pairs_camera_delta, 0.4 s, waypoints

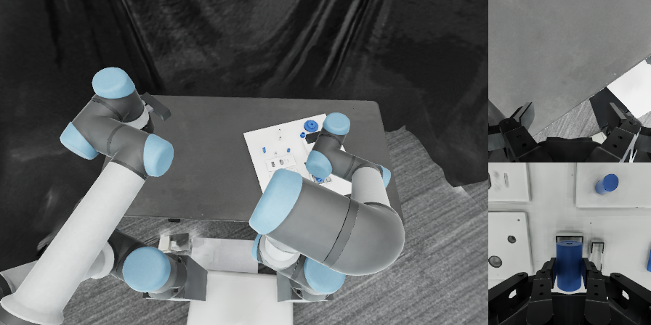R 286 36 1077, 4 53 85, 96 -25 11, 30. L -276 -42 855, 1 45 89, 75 58 -30, 85. Camera 1046, -2 -46 -89

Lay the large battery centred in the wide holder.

R: position x=+0 y=+4 z=+5 rotation rx=-0.1 ry=+0.0 rz=+0.0 grip=-30 | L: position x=+0 y=+0 z=+0
